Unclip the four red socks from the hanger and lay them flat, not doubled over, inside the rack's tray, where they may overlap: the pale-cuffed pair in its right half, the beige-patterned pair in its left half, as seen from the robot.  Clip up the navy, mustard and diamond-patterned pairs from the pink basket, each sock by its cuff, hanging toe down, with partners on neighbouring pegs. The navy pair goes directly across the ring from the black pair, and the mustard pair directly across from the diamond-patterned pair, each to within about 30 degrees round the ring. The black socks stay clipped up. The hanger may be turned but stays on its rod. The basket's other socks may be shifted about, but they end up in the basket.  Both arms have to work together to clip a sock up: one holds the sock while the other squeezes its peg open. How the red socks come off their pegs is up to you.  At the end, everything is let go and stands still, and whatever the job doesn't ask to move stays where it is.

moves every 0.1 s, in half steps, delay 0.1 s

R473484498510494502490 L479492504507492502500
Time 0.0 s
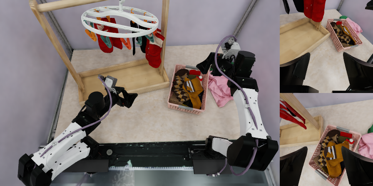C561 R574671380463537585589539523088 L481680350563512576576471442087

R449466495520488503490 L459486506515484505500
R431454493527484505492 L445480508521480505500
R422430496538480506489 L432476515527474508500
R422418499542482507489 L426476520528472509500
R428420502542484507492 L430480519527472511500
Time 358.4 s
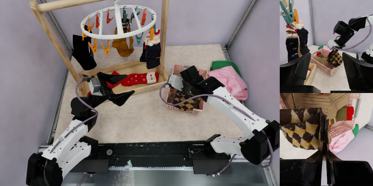C561 R561694357497586551534453581008 L483650341584459536540501408083

R499530490490496498493
R500530489492498497493
R502530490492498497493
R502526490492498497493
R500516494
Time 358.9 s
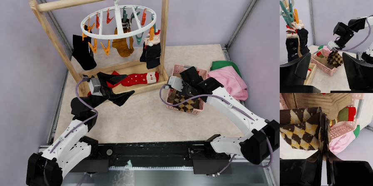C561 R561697356497587549533454583008 L483650341584459536540501408083

R499508499
hold
hold
hold
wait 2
R504516507493500504492
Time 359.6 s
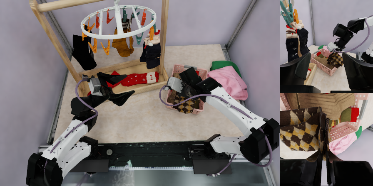C561 R561698356497588548532456584009 L483650341584459536540501408083

R505530514484500507492
R505544520477500511492
R499546520474498510492
R491528511481496512492
R484522501480494513492
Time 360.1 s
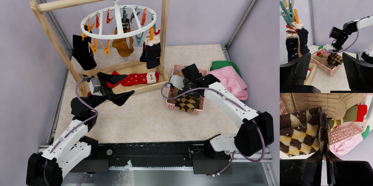C561 R565705360497592540537464586009 L483650341584459536540501408083

R483520491480492513492
R482520489477492513492
R483514488481492512492
R483510488481494512492
R486506488483494511492
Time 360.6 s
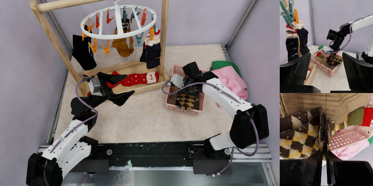C561 R564710362493594532537473589009 L483650341584459536540501408083

R488508490483496511492
R488510490481496509492
R488506487484496509492
R488498490487496507492
R490490493493496507492
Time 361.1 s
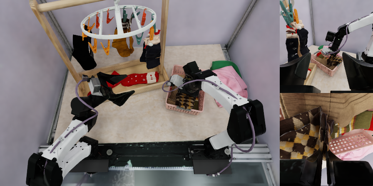C561 R564714361489596525538481591009 L483650341584459536540501408083

R492484494496496504492
R493484496496498504492
R493484496
R494486497
R496494496
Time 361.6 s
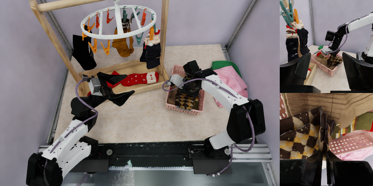C561 R563713361487596523537483591008 L483650341584459536540501408083

R499498496
hold
hold
hold
hold
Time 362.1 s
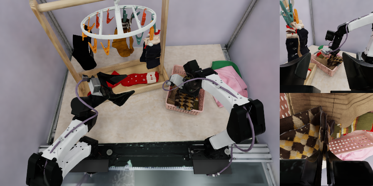C561 R563712360487597522537485592008 L483650341584459536540501408083

hold
R494500503497486491493
R491502503495472486493
R489504502491462478493
R487506498488454476493
R496504496491464478493
R504502493493478484493
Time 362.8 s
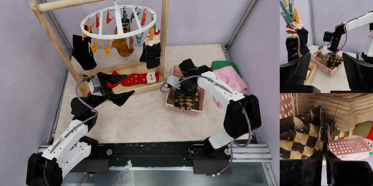C561 R559713362490598515519487597008 L483650341584459536540501408083

R509500492498488489493
R509498495497494491493
R506498497499496493493
R506498497500496494493
R504500499
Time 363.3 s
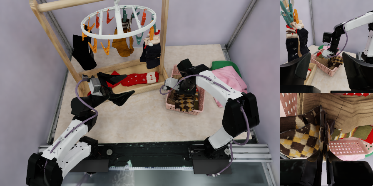C561 R560713361492599513514488598008 L483650341584459536540501408083

R503502497
R503502497
hold
hold
R500502497
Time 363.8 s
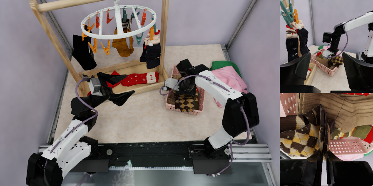C561 R560713361494599513513488598008 L483650341584459536540501408083

R500502497
hold
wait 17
R501500501500500500527
R501500501500500500527
R500500500500500500525
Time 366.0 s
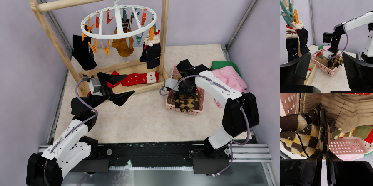C561 R560713361494599513513488598020 L483650341584459536540501408083

hold
hold
hold
hold
R500468500
R501436499
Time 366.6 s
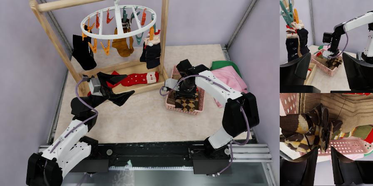C561 R560713361494599513513488598034 L483650341584459536540501408083

R498422483513498499500
R492418471525496501500
R493438440538494500500
R495458425544494497500
R498478425551498496500
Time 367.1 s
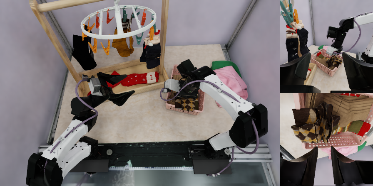C561 R559701352493596525506475597034 L483650341584459536540501408083

R493484440555500498500
R493492457559504499500
R494498467562506502500
R496496490547510503500
R497500497545512504500
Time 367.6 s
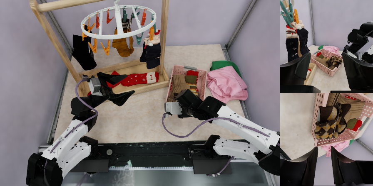C561 R557702337491587549495450587034 L483650341584459536540501408083

R496498504544514509500
R496510498544512506500
R497504500534510507500
R498490507532514511500
R497488508529514511500
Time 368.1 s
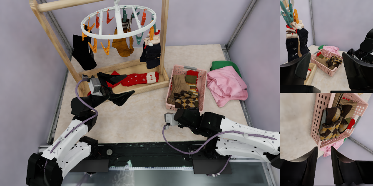C561 R557705333490576564493435576034 L483650341584459536540501408083

R494494503529510508500
R494498500527508508500
R497498500527510508500
R499496501527510508500
R497492503524510508500
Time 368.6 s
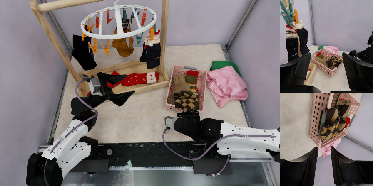C561 R557707331488567573494426567034 L483650341584459536540501408083

R498490507520510509500
R500488511515512508500
R500488511512510507500
R498488510511510506500
R498490510510508507500
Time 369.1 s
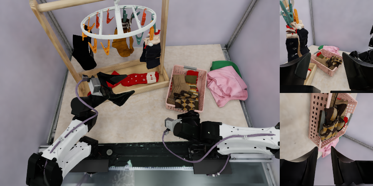C561 R557707331488563576496423563034 L483650341584459536540501408083

R497492508507506504500
R497494506506504503500
R498496504
hold
hold
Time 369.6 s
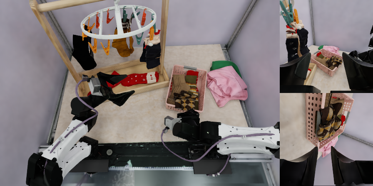C561 R557706332489560579500420560034 L483650341584459536540501408083

hold
hold
R495494524489500500500
R490486551480500499500
R482482572473498501500
R462476577469488505500
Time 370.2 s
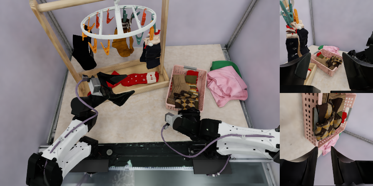C561 R561705338498564577504423564034 L483650341584459536540501408083

R448484573469478507500
R448496570467476509500
R453504566469476510500
R457504565470478512500
R457512545480478513500
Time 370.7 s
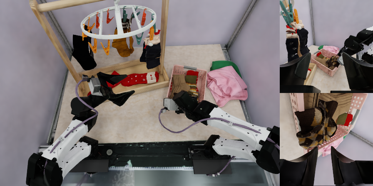C561 R559707351500579561503439579034 L483650341584459536540501408083

R459514527490480515500
R463520507497482514500
R468524498498484510500
R478532488497488508500
R478530482497488506500
